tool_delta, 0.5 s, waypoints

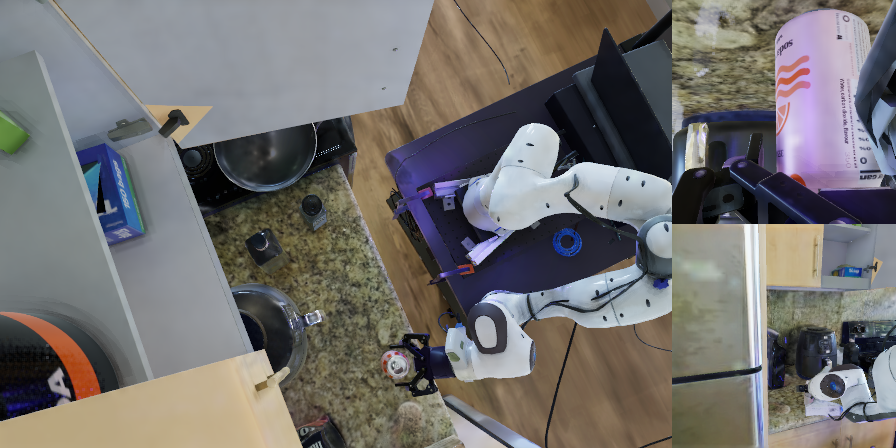R 145 1448 -92, -84 53 -10, 12 0 -99, 88. Camera 1469, 0 98 18, 100 0 0

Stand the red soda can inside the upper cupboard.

R501499497499500500477
